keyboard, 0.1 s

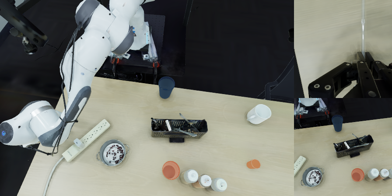R -412 879 269, 13 94 31, 93 0 -37, 8. Camera 893, 0 89 46, 100 0 0

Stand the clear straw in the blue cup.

> x8
